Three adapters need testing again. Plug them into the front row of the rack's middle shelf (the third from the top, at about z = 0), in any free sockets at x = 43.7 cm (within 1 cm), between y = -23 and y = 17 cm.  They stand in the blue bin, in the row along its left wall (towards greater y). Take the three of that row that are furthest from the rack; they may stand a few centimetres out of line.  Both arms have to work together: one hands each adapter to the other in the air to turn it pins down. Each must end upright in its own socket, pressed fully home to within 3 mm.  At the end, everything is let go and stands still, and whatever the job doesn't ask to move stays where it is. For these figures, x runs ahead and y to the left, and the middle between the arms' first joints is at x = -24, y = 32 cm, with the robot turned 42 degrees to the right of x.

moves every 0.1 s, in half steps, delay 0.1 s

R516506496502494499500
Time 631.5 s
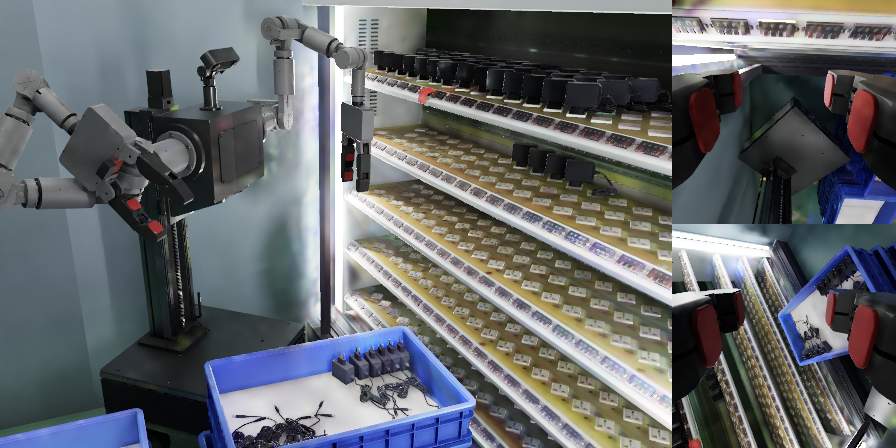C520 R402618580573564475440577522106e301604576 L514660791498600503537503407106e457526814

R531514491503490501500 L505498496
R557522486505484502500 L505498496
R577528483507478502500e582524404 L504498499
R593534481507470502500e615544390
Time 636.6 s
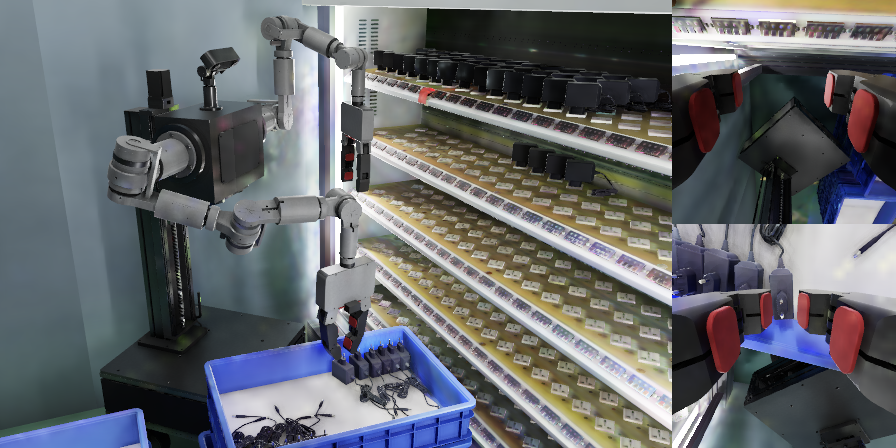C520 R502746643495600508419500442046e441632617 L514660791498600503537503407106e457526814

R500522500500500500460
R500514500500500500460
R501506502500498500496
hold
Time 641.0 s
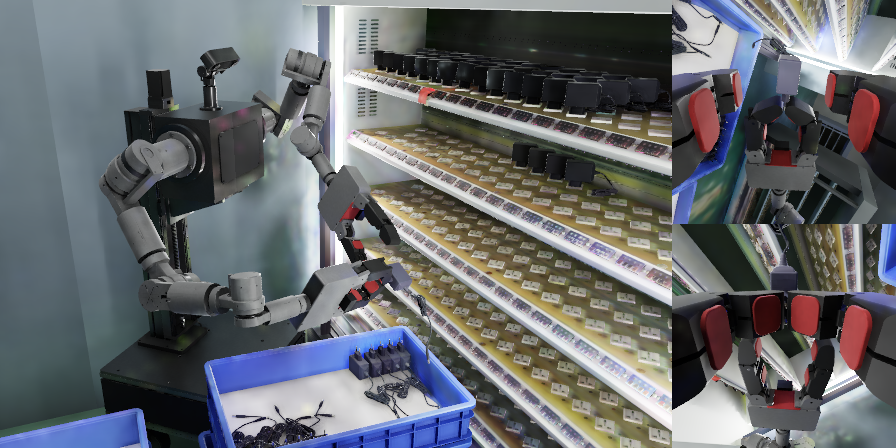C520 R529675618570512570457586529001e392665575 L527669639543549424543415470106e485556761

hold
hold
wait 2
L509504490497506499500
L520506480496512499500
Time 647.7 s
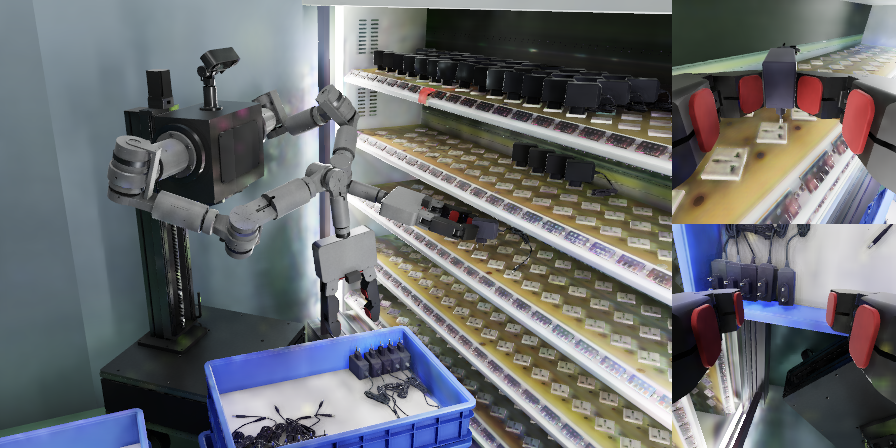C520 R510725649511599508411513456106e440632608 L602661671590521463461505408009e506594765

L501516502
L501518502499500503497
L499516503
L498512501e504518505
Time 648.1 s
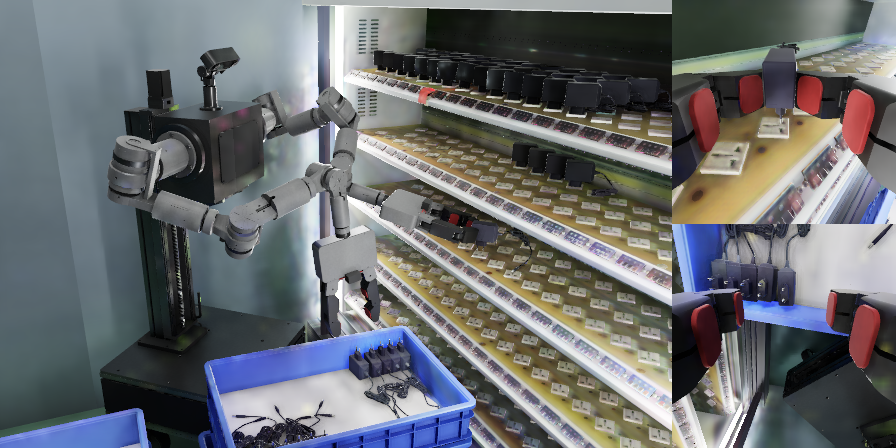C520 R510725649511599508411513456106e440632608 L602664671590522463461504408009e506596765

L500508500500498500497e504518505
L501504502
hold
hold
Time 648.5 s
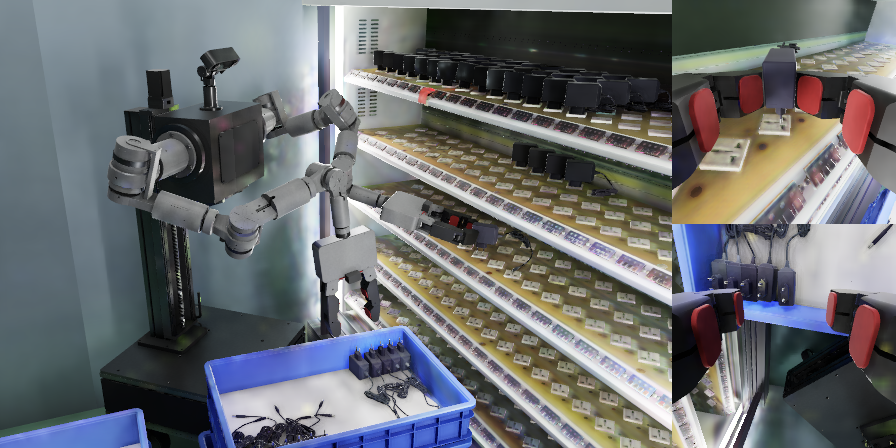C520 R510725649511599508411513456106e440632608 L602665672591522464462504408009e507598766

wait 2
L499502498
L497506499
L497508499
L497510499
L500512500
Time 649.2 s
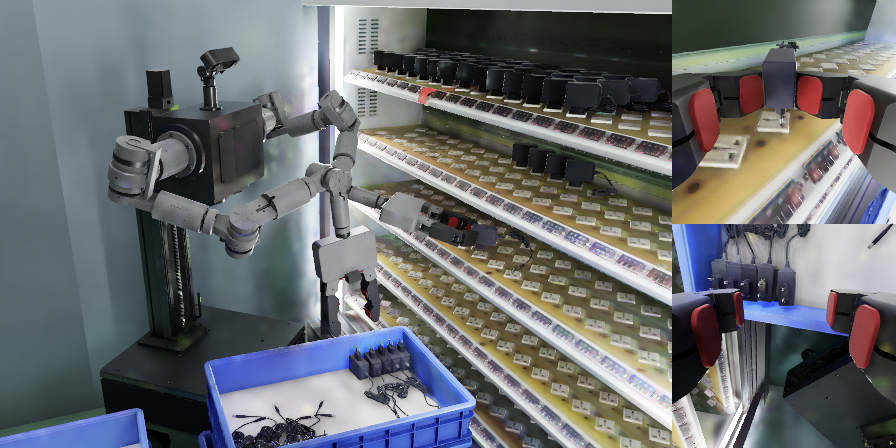C520 R510725649511599508411513456106e440632608 L602667672590522464462504408009e507599765

L500512500
L499514498
L500514500
L500516500e505520507
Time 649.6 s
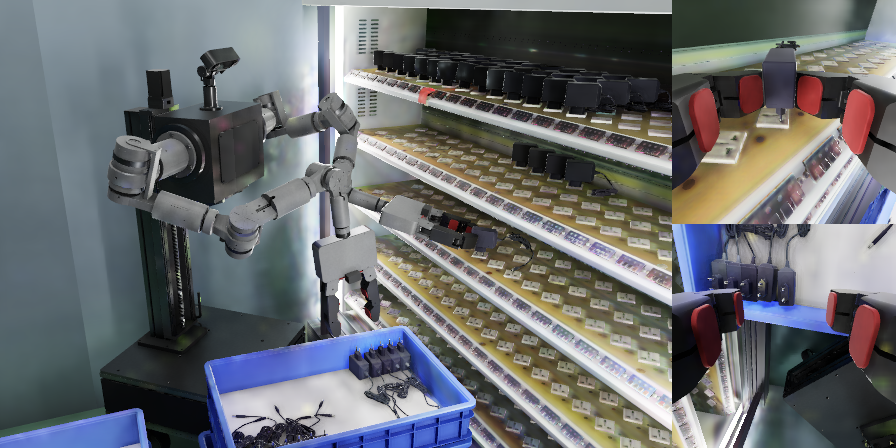C520 R510725649511599508411513456106e440632608 L602668672591522464462503407009e507601765

L499516498e505522507
L501516502
L498518501
L498516501
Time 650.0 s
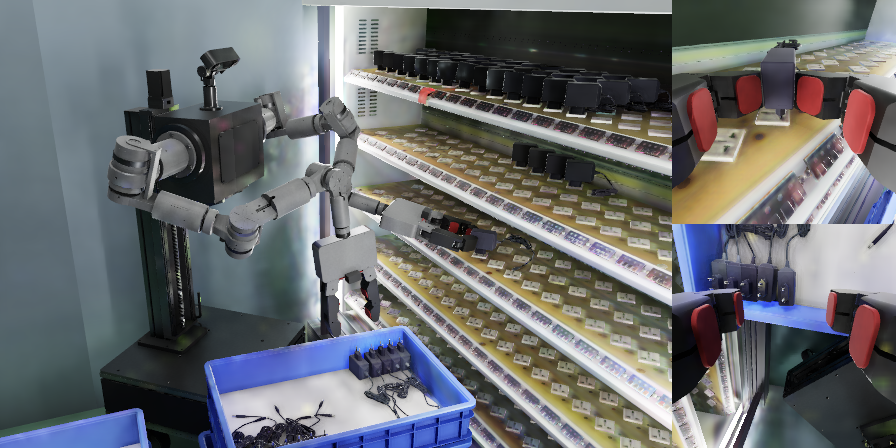C520 R510725649511599508411513456106e440632608 L603670671591520464462504407004e507605765

L498514501
L498510501
L500506500
L498502501
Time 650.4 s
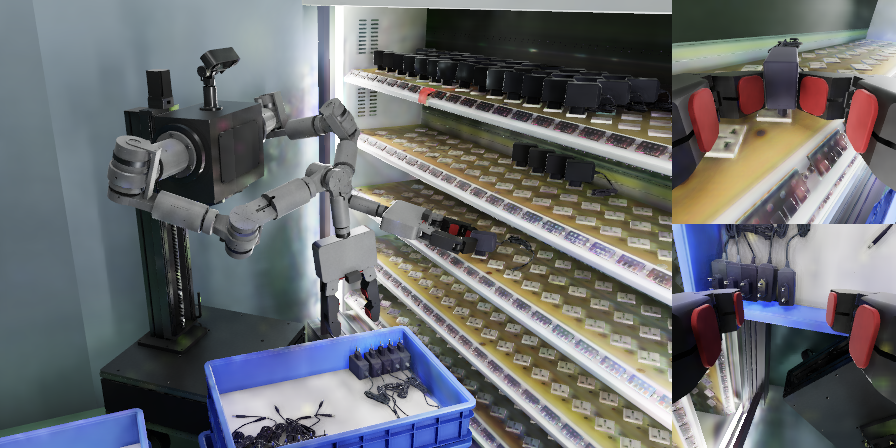C520 R510725649511599508411513456106e440632608 L603672672591521464462504407003e507606765

L497496499
L498494501
L500492500
hold
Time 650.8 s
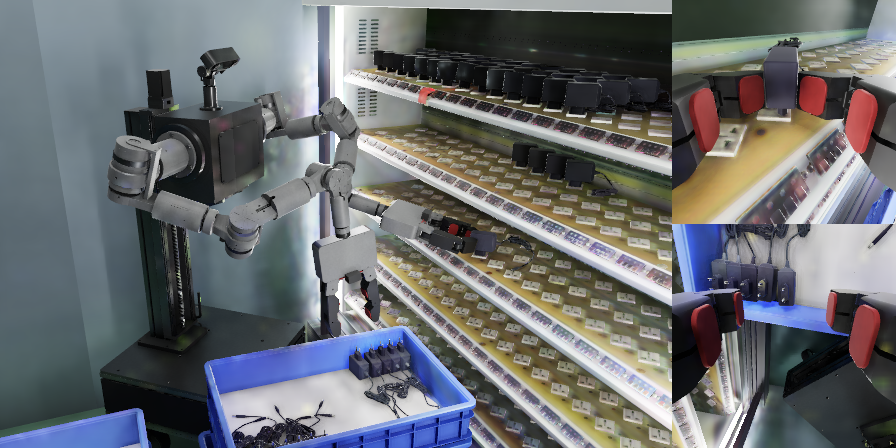C520 R510725649511599508411513456106e440632608 L602672672591521464462504407005e507605765

hold
hold
hold
R502510499500500500471 L498500501500500500540
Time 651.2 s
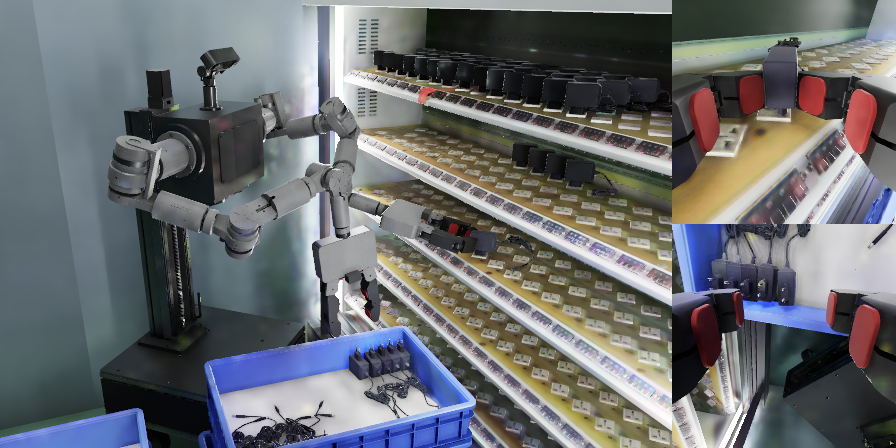C520 R510725649511599508411513456106e440633608 L602672672591522464462503407005e507605765

R506518500500500500471 L498500501500500500540
R507532502500500500479 L494500502501500502540
R508542504502500499486 L492498503500500500540
R507548502500500500496 L485496505500500500540
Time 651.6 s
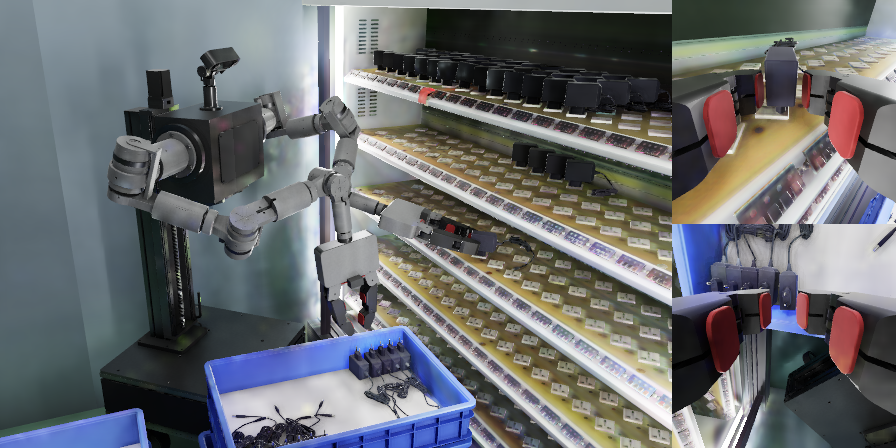C520 R512730649511599508411514457050e439634609 L601672672590522464462504408073e507604765

R507552502500500500487 L477496508500500500527
R503550501500498500489 L475492507500500500508
R501548502500498500493 L476492504
R501540502500500500512 L467490503
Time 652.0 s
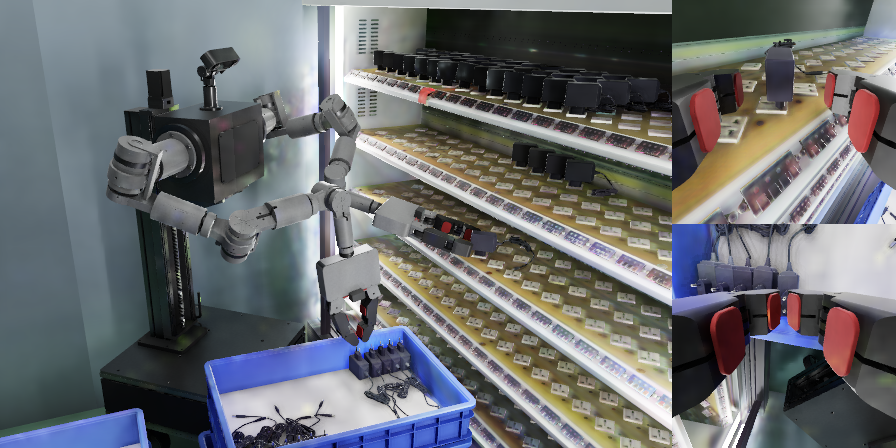C520 R513741649511599509411514456026e438637611 L597670673590522464462504408106e507603765

R500534500500500500510 L459490504
R500528500 L459490498
R500524500 L459490492
R500520500500500500506 L460492483
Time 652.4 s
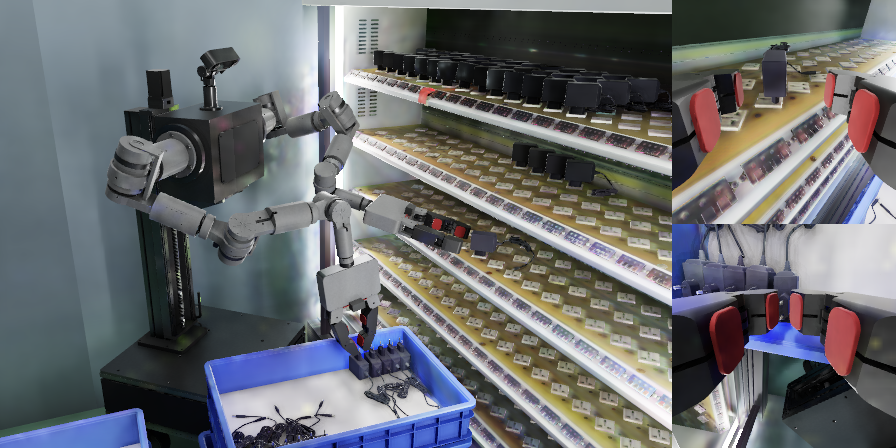C520 R513748649511599508411514456024e437639613 L589668673591522464462504408106e506601763

R500516500500500500508 L462494478
R498510501500500500470 L464496473
R499504503500500500465 L468496471
L473498472
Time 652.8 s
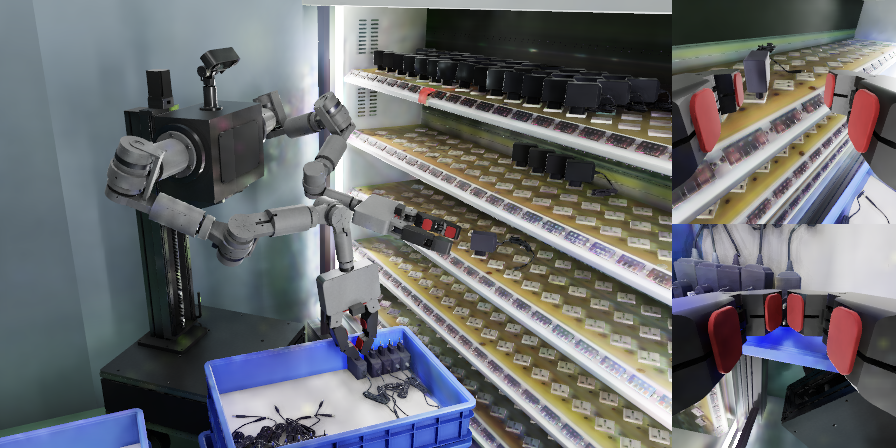C520 R513750649511599508411514456004e436640614 L581667668590522464462504408106e502601758

Re503494490 L476498475
R499500498e502496487 L482500481
R497500497 L486500484
R495500498 L490500489
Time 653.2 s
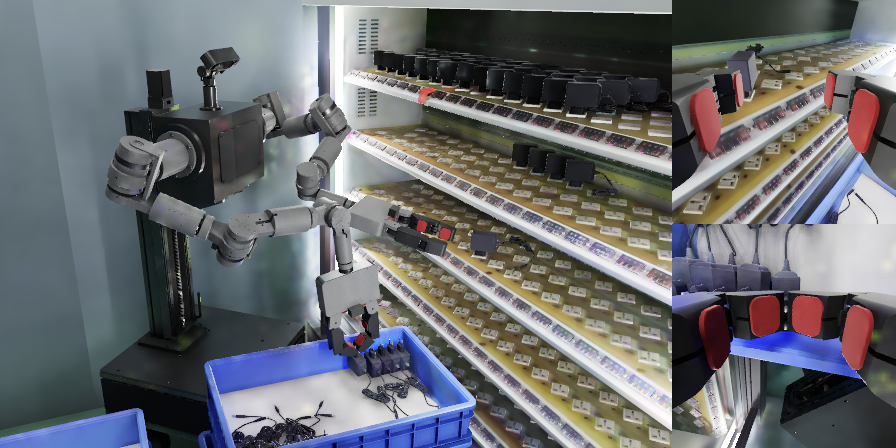C520 R513751648511599508411513456001e437640613 L576666663591522464462504408106e499602754

R492500496 L493500494
R495500498
hold
hold
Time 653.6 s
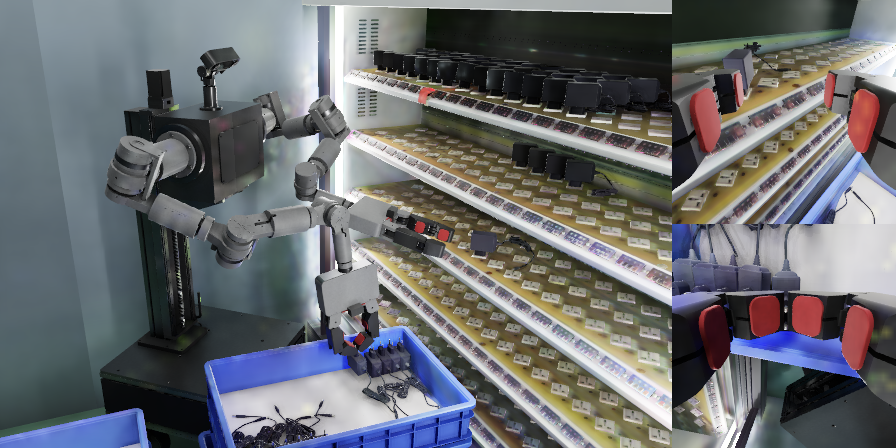C520 R512751648511599508411514456001e436640612 L575667662590522464462504408106e498604753

hold
R497484497 L492500496495500504500
R497468492 L487500494489502506500
R497446486 L477502489481504511500
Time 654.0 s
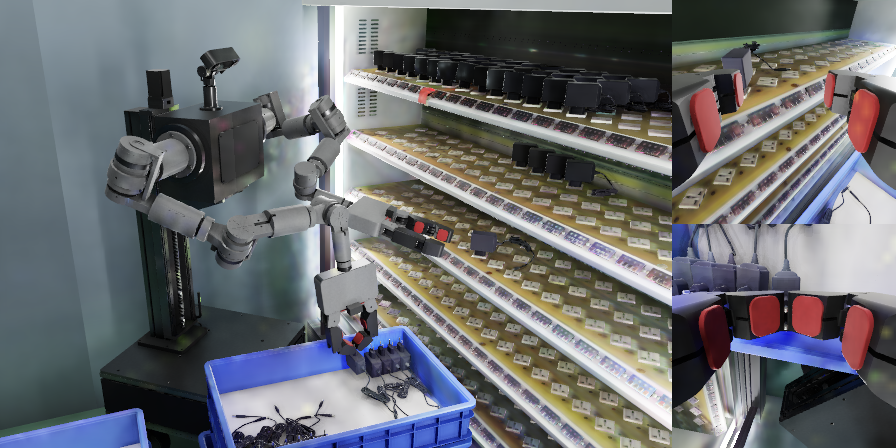C520 R511749648511599508411513456001e436640610 L574667661590523463462501408106e499603754

R496426482 L472500487475504518500
R500410477506502493499 L464500483470504524500
R502400471512502487499 L461500480467504525500e509470514
R510404462522504479499 L461500480467502527500e502454506
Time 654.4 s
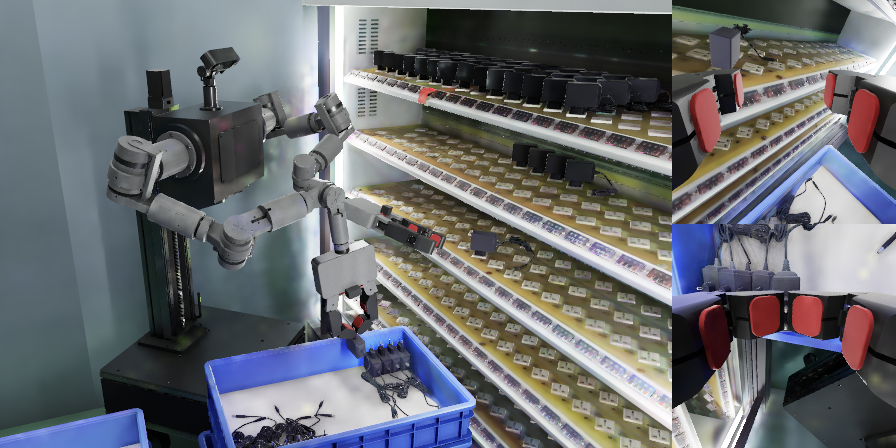C520 R511735646513599511411516457001e436637603 L568667659586527457461481410106e502603758

R517410460531506474499 L458502479468502529500
R517422460533506473499e416554411 L458500479468502529500
R517430464532506471499e409558431 L459500481468502529500
R516438469535506472499 L459500481469502531500
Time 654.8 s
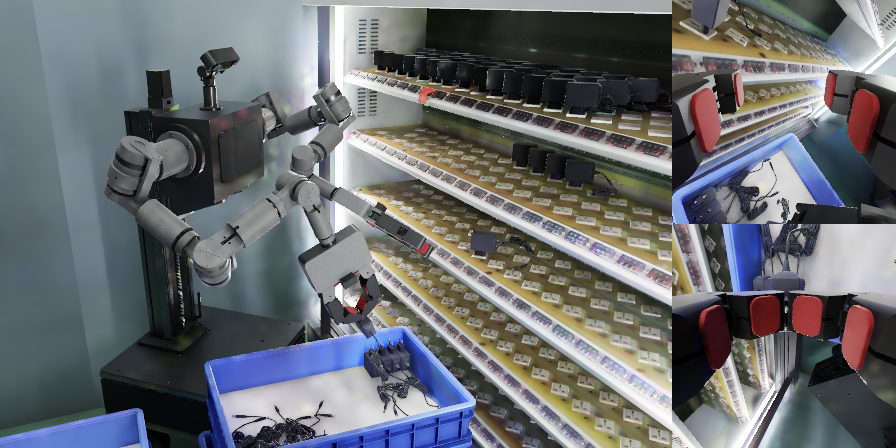C520 R516712637534588532416544468001e421645580 L558667653578533447468448421106e503593760

R518440468535506472499 L458502479471500532500e497452510
R519442470535504472499 L460500478471500532500e495454508
R518444474537504474499 L461500480472500534500
R517442477537504474499 L458500479474500535500
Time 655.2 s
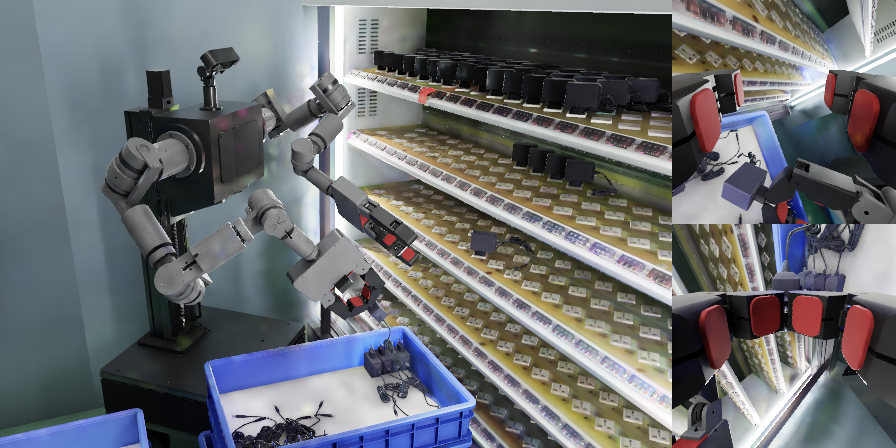C520 R520700631551571548426565483001e403654571 L550667649570537439481427434106e503585762

R518442474537502474499 L461500480474498535500e497466514
R519440476537502474499 L459500481474498535500e496468512
R519438476537502474499 L458500479476498534500
R518446479534502477499 L458502479477496536500
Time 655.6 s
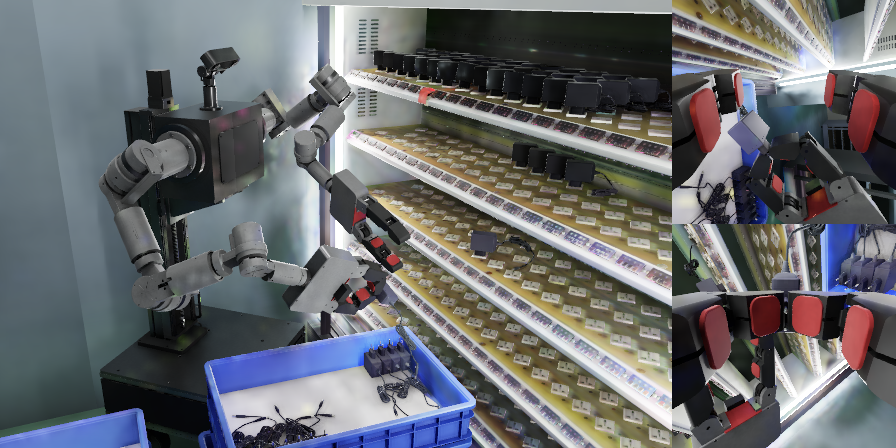C520 R525686623565540564443582507001e390662571 L540667644559542431506413452106e503578767

R517450483529500481499 L459502481478496538500e502478516
R513456489524498483499 L463500481483498534500e499478515
R509466490519500487499 L469500484485498529500
R507474495512500491499 L474502488487498524500
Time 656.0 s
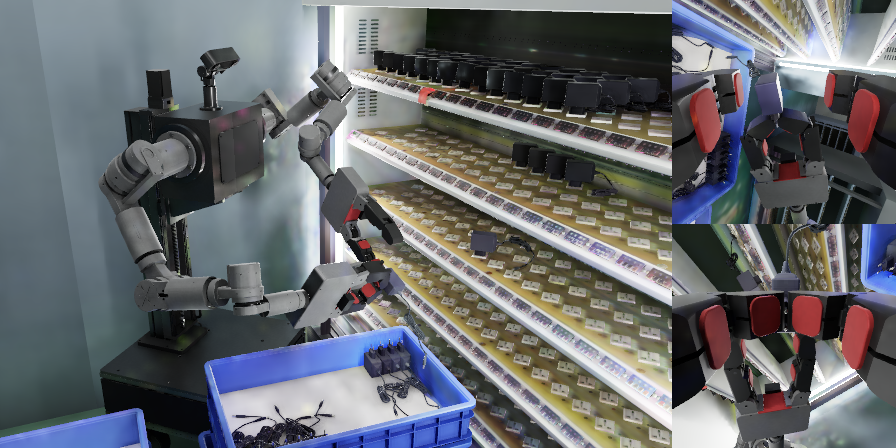C520 R528678619570518569454585524001e391665574 L531668640549546426531411465106e504575770

R504484499509498495499 L479502490490498521500e490478502
R502490499 L487500494494498513500e479466490
R501494502 L492498496498500505500
R501496502 L495500498
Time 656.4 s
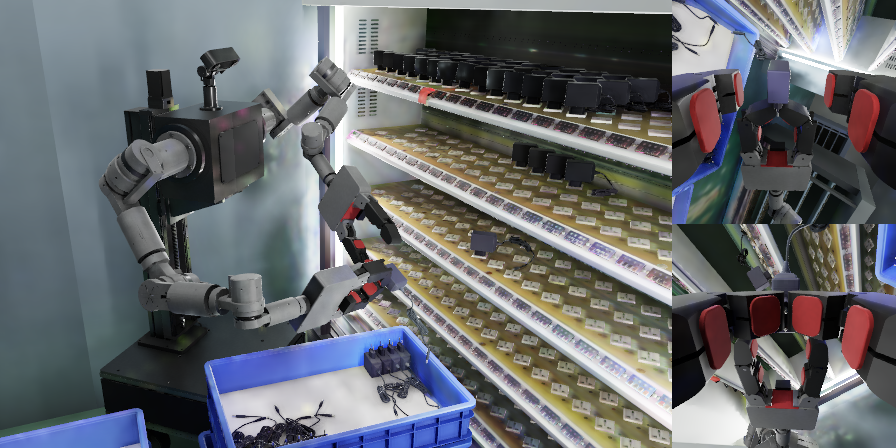C520 R529676618570512570456585529001e392665575 L528668638544547424542414471106e504572771

R501496502
R501496502
R501496502
hold
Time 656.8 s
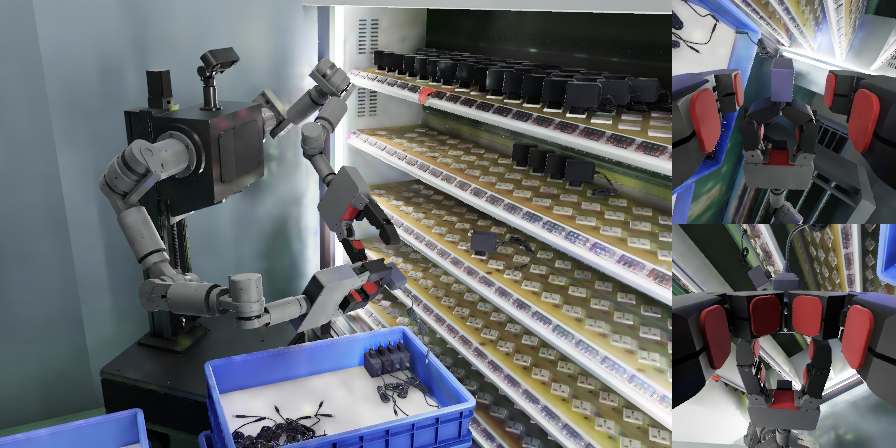C520 R529676618570512571457585529001e392665575 L527668638544547424543414471106e504572771

hold
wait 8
L500504489
L498508477501500502500
L505516468e478496468
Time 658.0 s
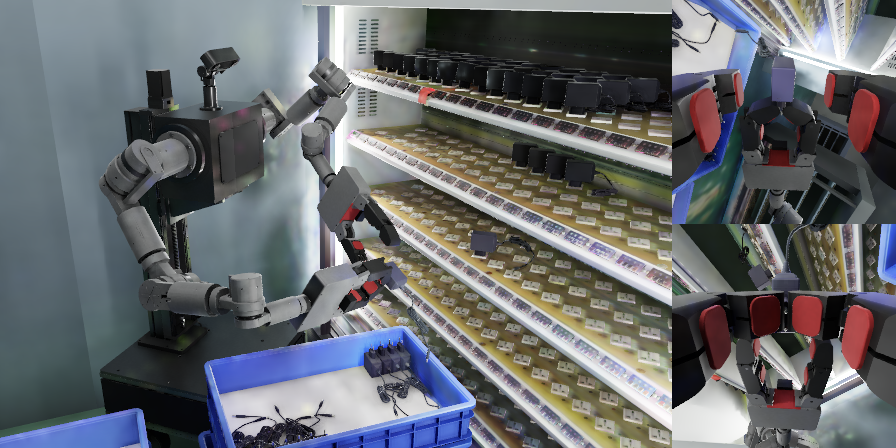C520 R529675618570511571457585529001e392665575 L527668637544548424543414471106e503572770

L512522464e478502463
L511518471500500500460
L510514479501500502460
L506508487500500500460
